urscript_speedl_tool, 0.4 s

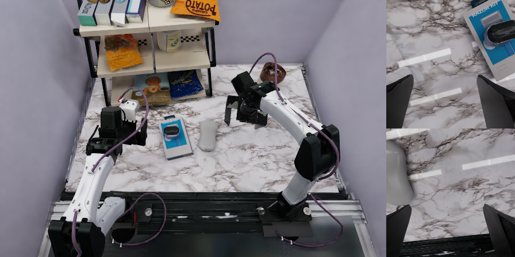R 210 822 507, 5 94 33, 99 -1 -14, 104. L -219 803 450, 17 65 74, 98 -1 -22, 87. Camera 959, 1 86 50, 100 -1 0

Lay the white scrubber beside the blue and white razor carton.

speedl(in_tool([0.004, 0.000, -0.002, 0.01, 0.02, 0.00]), a=5) # right
rq_move(0) # right
speedl(in_tool([0.000, 0.000, 0.000, 0.00, 0.00, 0.00]), a=5) # left
rq_move(41) # left
